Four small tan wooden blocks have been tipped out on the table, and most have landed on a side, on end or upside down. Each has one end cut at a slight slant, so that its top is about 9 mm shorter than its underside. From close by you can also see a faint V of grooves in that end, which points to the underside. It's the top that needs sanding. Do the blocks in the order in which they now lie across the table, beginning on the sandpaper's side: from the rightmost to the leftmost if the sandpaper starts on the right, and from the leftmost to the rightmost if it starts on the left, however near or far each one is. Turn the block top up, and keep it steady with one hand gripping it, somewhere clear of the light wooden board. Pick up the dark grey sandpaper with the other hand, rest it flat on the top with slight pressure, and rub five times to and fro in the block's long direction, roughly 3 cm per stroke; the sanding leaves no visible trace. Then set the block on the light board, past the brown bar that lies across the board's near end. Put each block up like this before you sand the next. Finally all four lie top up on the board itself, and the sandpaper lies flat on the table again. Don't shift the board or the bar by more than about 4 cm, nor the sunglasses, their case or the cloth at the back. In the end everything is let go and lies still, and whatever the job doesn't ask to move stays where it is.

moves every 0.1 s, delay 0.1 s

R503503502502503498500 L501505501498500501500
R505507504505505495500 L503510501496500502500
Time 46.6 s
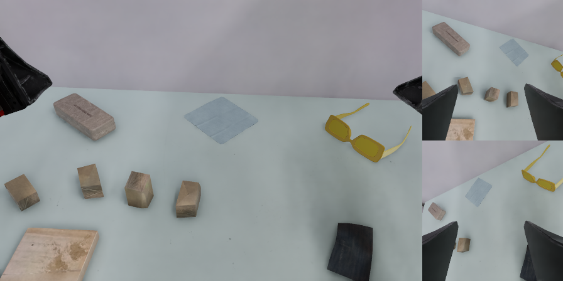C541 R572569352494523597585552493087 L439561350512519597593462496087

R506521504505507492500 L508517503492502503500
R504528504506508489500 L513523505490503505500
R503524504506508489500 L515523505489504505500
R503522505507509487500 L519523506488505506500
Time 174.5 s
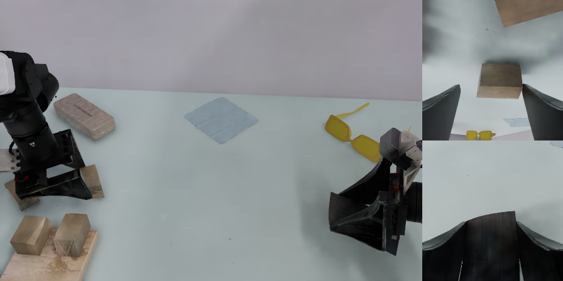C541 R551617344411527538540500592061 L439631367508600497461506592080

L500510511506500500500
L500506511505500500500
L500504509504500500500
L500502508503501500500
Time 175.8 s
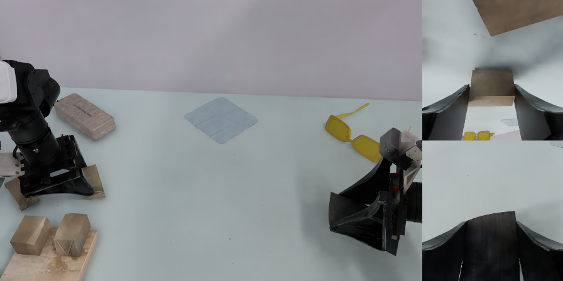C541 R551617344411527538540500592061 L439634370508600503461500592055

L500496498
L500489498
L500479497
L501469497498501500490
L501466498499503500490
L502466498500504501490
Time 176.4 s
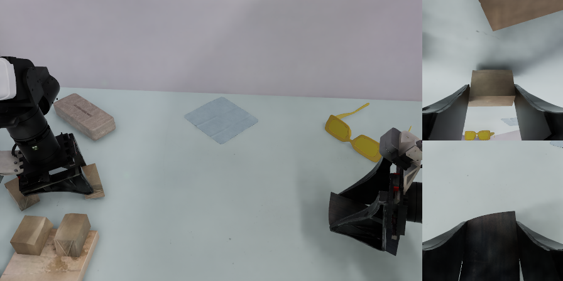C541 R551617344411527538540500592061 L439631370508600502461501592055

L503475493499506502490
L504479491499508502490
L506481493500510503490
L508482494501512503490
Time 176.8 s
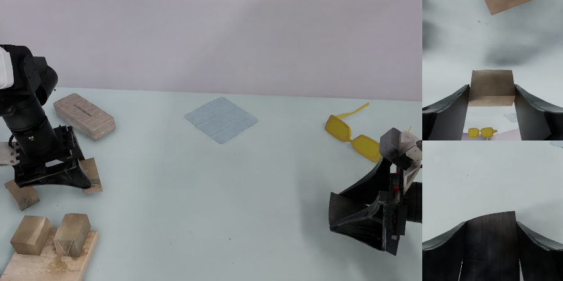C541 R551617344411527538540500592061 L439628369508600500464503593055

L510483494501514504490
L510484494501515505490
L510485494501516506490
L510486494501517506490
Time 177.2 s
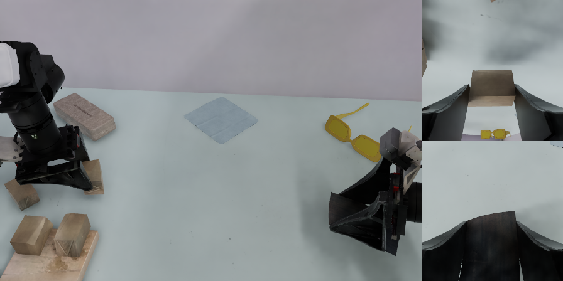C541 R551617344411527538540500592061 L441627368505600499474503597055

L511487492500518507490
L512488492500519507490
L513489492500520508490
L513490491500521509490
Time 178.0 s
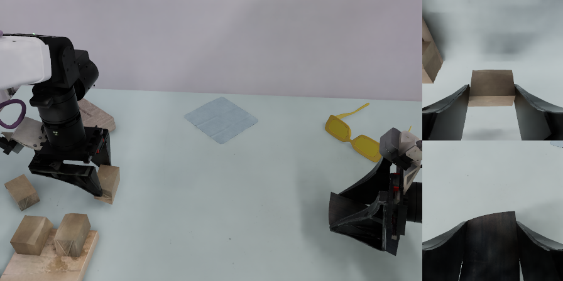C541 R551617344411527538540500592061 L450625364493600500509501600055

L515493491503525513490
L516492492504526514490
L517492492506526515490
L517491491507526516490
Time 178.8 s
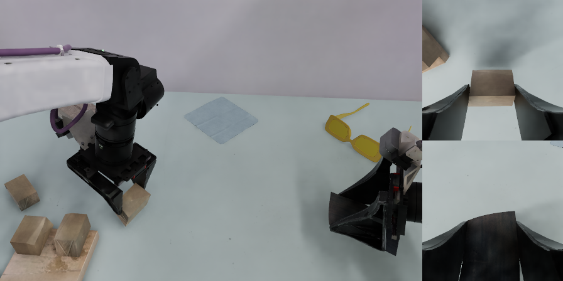C541 R551617344411527538540500592061 L463627357474596513554504584055

L523482497517523514490
L524483497517522514490
L524484497518521513490
L525482498520520513490
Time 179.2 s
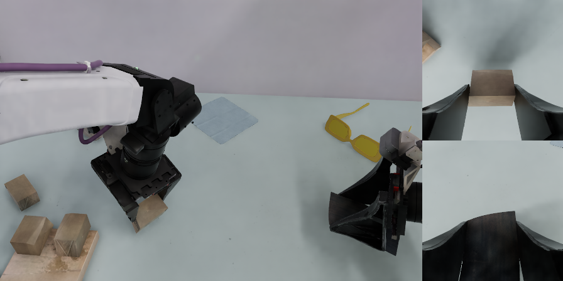C541 R551617344411527538540500592061 L472626353469591529572503569055

L525481499522519512490
L526479500523519511490
L527478501524518510490
L526477503525518509490
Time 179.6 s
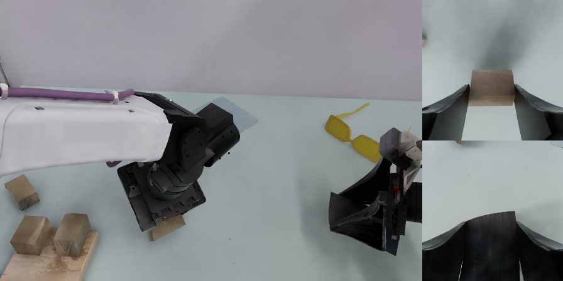C541 R551617344411527538540500592061 L482625347469581550586502550055

L526477503526517508490
L525477502527516508490
L526475503527514506490
L526474503528513505490
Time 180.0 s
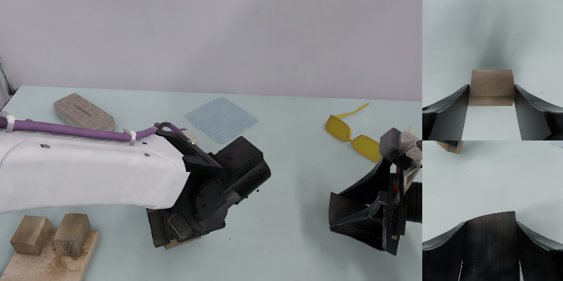C541 R551617344411527538540500592061 L490625343474569568594503533055

L525473503528512503490
L524473503527511502490
L523471503527510501490
L524470503526509500490
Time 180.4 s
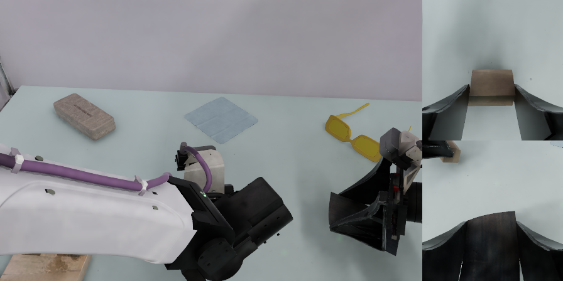C541 R551617344411527538540500592061 L496625340483555582598502519055

L522470502526508499490
L522470501525507498490
L520470501524505497490
L519470501523504496490
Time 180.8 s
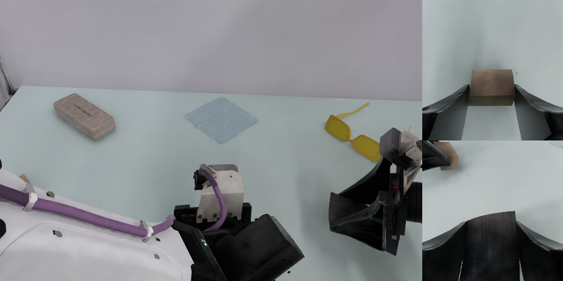C541 R551617344411527538540500592061 L501624338491542590600503508055

L517471501521503496490
L515474499520503496490
L513479499518502497490
L511483497516502498490
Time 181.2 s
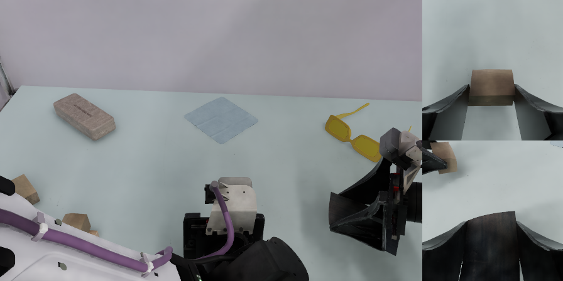C541 R551617344411527538540500592061 L506621336499528596600501501055

L509489497513501498490
L507492497512501499490
L506495497510500499490
L505497497510500499490
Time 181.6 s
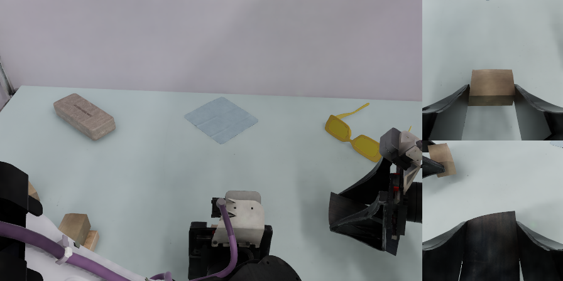C541 R551617344411527538540500592061 L508621335503518598600501497055

L505503497508500498490
L504507497507499498490
L503504498506499497490
L502503499505499497490
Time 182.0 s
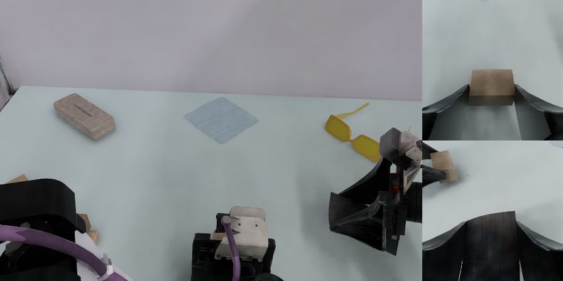C541 R551617344411527538540500592061 L509624334504515599600503495055

L501502499505498496490
L502503499504498497490
L501503498504498497490
L501502498503498498490
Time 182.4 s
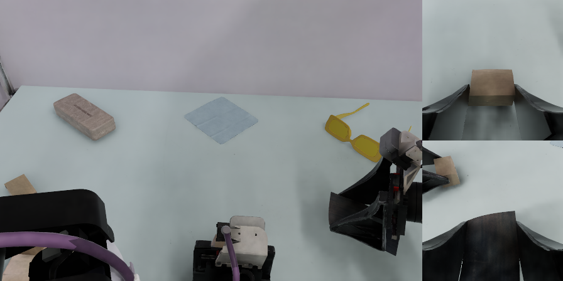C541 R551617344411527538540500592061 L509627334505513599600503495055

L501501498503499497490
L501502498503499497490
L500502498503498497490
L500503498502498498490
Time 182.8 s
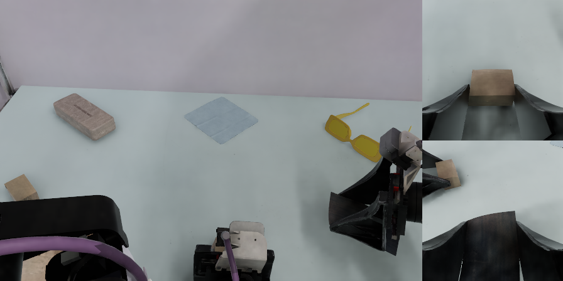C541 R551617344411527538540500592061 L510629334505512599600502495055

L500501498
L500501498
L500501498
L500501498
L500501498
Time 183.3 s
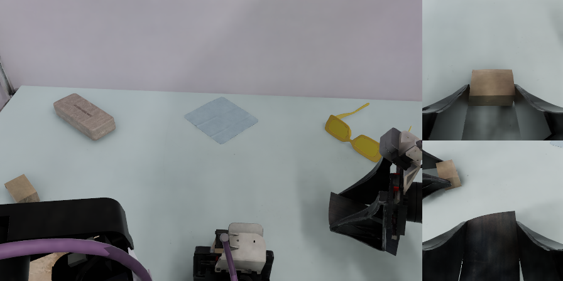C541 R551617344411527538540500592061 L510629334504511599600501496055

L500501498
hold
hold
hold
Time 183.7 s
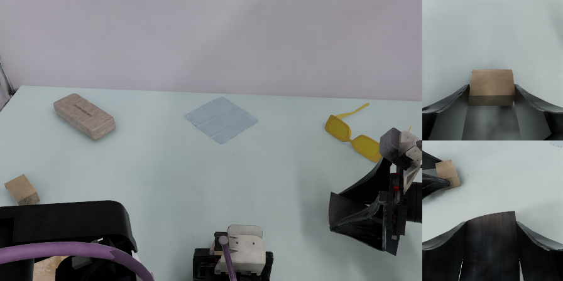C541 R551617344411527538540500592061 L509629334503510599600500497055

hold
hold
hold
L504495501501501497532
L506489503503500494532
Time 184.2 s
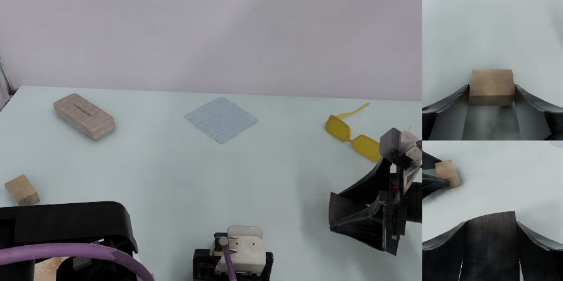C541 R551617344411527538540500592061 L509629334503510599600500497056

L506489503503500494530
L506488503503500494500
L505488502502500495500
L505489502502500496500
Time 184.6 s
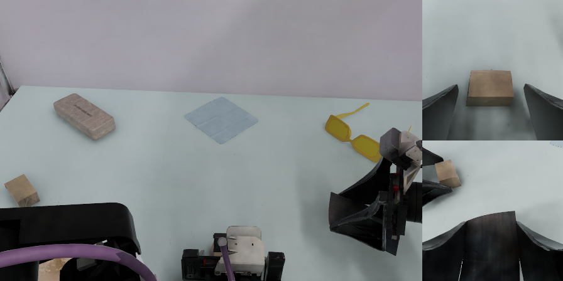C541 R551617344411527538540500592061 L510629334503509600600498497086

L504490502502500496500
L504490502502500496500
L503497500500502501500
L501505499498503505500
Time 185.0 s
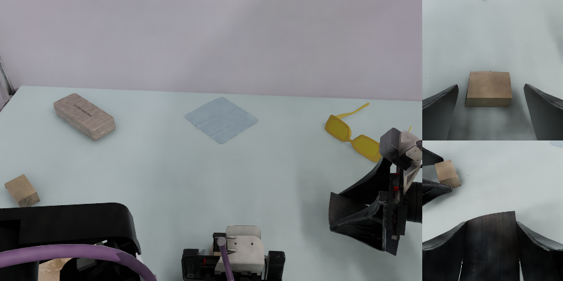C541 R551617344411527538540500592061 L510629334503508600600496497086

L505497495497509505500
L510488491497516504500
L508481487497523503500
L506473486497528501500
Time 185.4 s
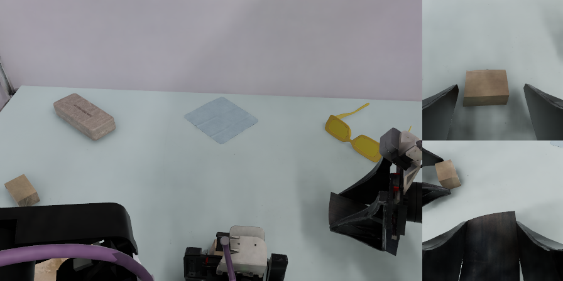C541 R551617344411527538540500592061 L511628332512511599599501487086

L505475487498531499500
L505481490498532498500
L502491493498532500500
L500495494498532501500
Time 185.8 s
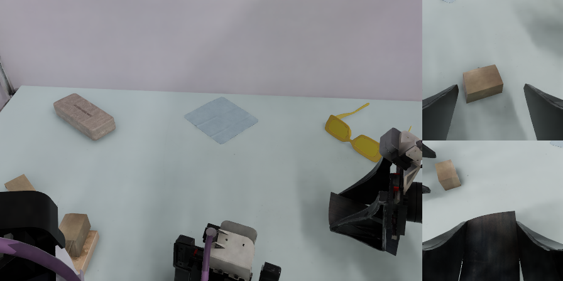C541 R551617344412527538540500592061 L511624329536515592593501464086

L501495494498534500500
L501492493499535499500
L500492493499535499500
L499493491499536499500
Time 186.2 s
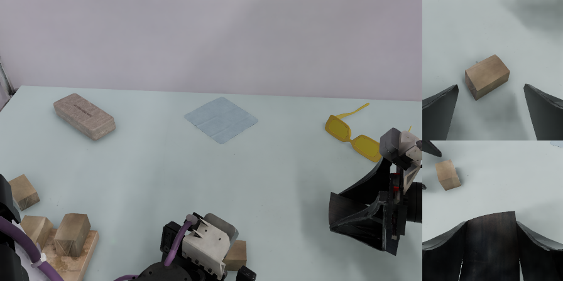C541 R551617344412527538540500592061 L507627329560523577579501439086

L499493491499537500500
L498494490499537500500
L498495490499537501500
L497499488499538502500
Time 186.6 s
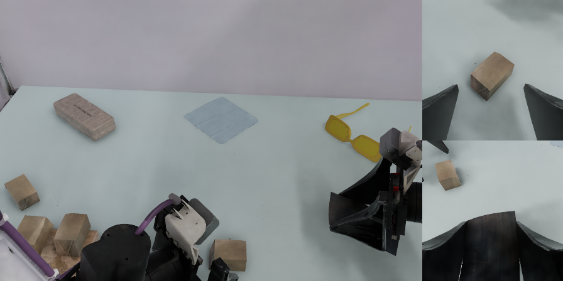C541 R551617344412527538540500592061 L505626331576524560562500422086

L498502488499538502500
L501500492500537501500
L504506492499536501500
L503515489497534502500
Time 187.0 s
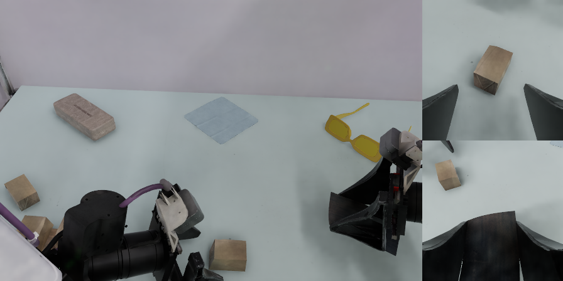C541 R551617344412527538540500592061 L503627332589526537538500407086

L501520485495527503500
L501516488495523502480
L502508493497520501480
L503503500499517500485
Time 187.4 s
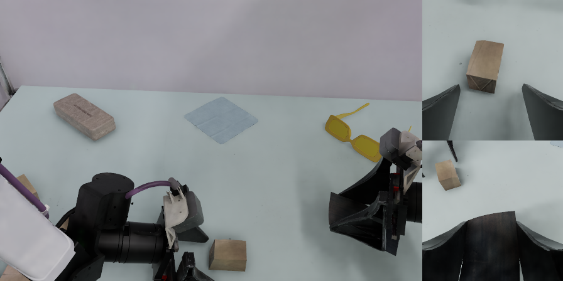C541 R551617344412527538540500592061 L504631332594530515516499401074

L501503500498513500500
L501503497497511499500
L502503496497510499500
L503501499498509499500
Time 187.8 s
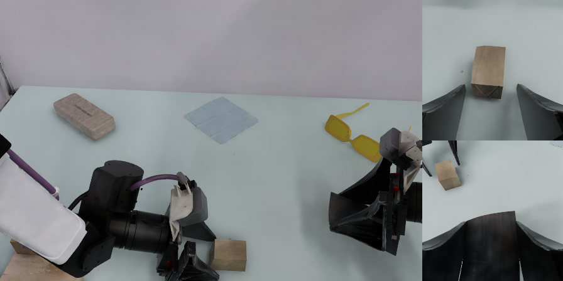C541 R551617344412527538540500592061 L506632333595530506506500400067

L503500500498507499500
L501499499498506499500
L499500497497505499500
L498500495497504498500
